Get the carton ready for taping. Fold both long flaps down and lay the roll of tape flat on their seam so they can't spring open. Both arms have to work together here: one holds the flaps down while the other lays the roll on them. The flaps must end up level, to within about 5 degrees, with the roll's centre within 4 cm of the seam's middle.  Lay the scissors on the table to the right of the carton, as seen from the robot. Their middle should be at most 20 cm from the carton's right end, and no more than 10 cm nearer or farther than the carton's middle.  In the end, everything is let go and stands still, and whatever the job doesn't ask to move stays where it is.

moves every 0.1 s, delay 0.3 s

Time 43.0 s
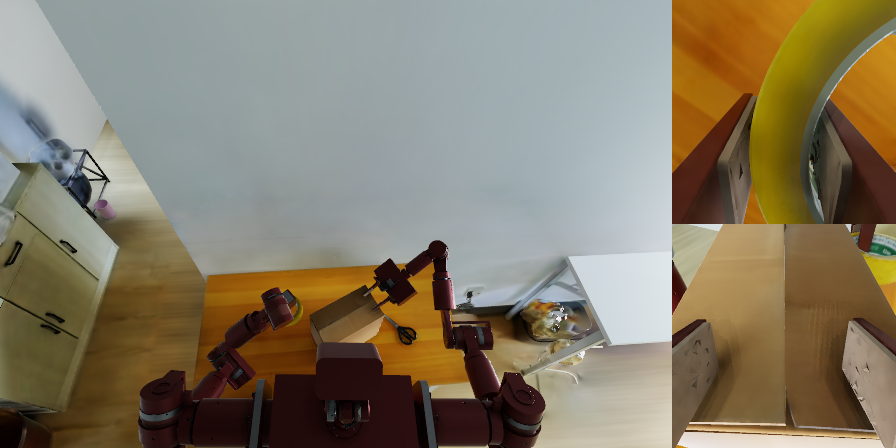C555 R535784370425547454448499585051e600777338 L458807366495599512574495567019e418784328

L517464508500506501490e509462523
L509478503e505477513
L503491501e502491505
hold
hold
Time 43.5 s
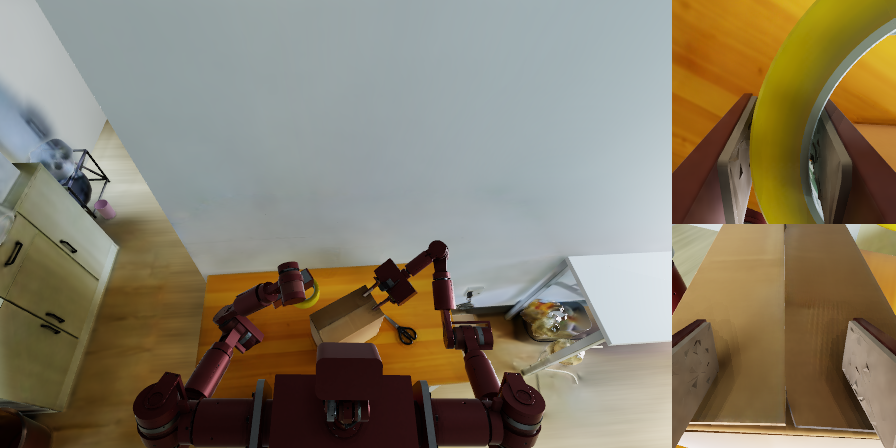C555 R535784370425547454448499585051e600777338 L470784373496599513583496556019e425761347

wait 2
L511497499501504500490e504493503
L537489494502513500490e514476509
L563483485503521500490e525456513
L571484475503523501490e530444512
L562491470502521503490e531442507
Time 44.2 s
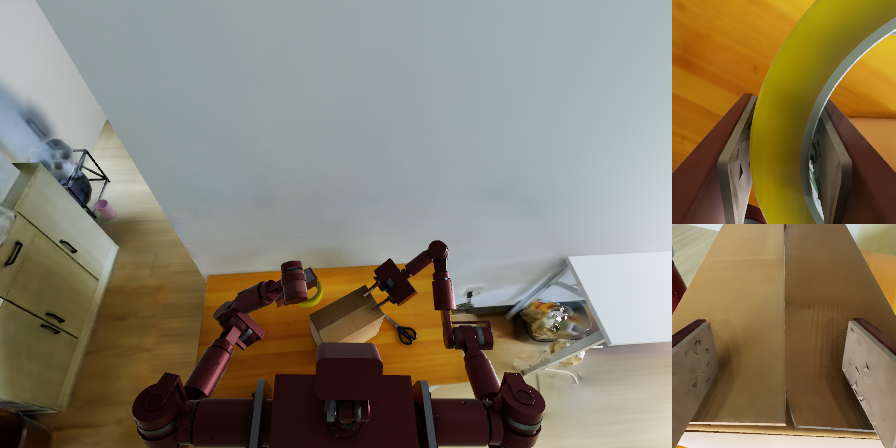C555 R535784370425547454448499585051e600777338 L475782373496599514586496551019e427755349

L546497472501516504490e528450502
L526500482500508503490e518468499
L510500494500503502490e508487499
hold
hold
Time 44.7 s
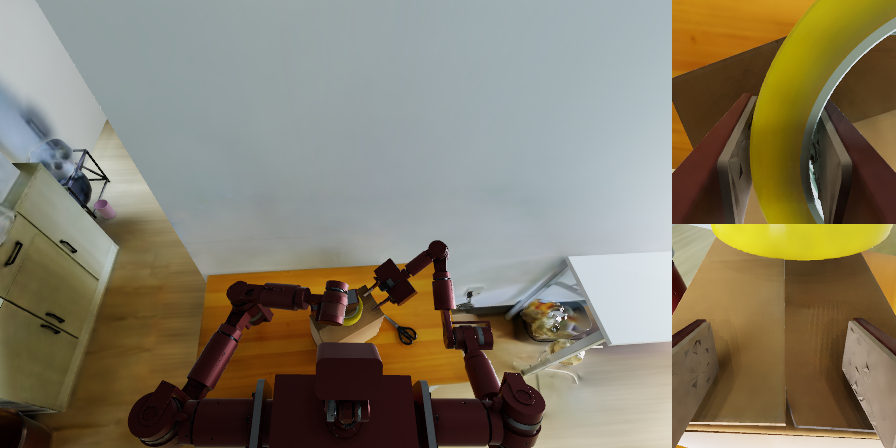C555 R535784370425547454448499585051e600777338 L505777359498599517598499519019e440732353

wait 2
L499504500
L499509500
L500510500
L500510500500499499490e494494503
L500508500e493490504
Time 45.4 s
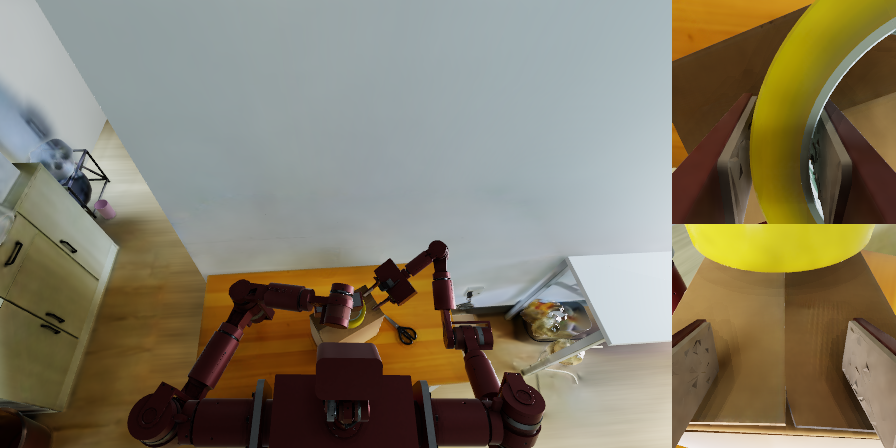C555 R535784370425547454448499585051e600777338 L506778359497598517599500517019e442729353

L500506501
L500506500
L500505500
L500503500500500500529e498494501
L500501500500500500529e498493501
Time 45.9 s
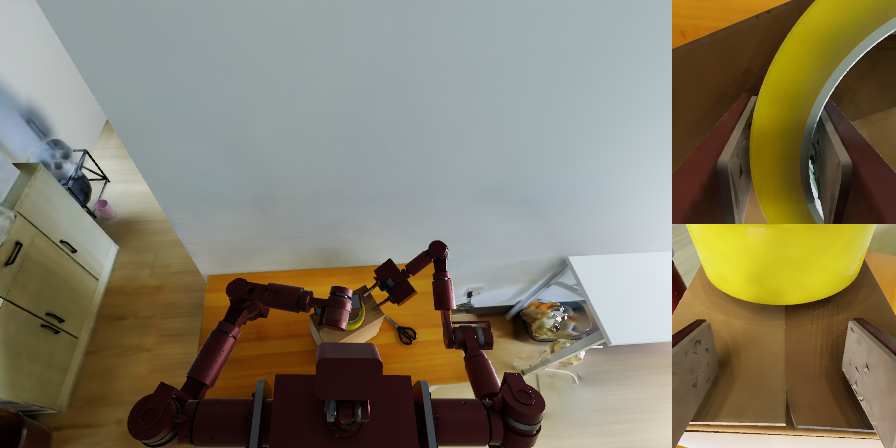C555 R535784370425547454448499585051e600777338 L506783359497598517598500518019e440728353

L500499501500500500514
hold
hold
hold
R500492501 L500490500
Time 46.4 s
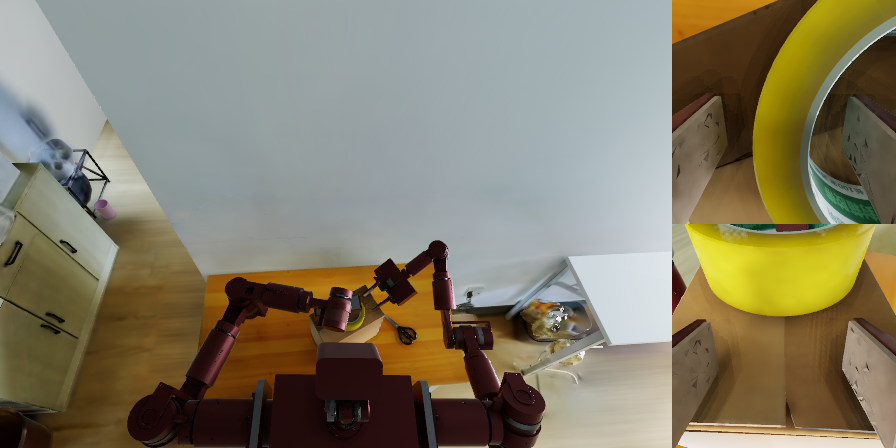C555 R535784370425547454448500585051e600776338 L506784359497598517598499518047e440726354

R501483501 L500479500
R507474504 L501468496
R512468507 L501461492e503464499
R514466509 L502461486e504461498
R516466510 L504462480
R513473508 L504470481
R509480506 L503477486
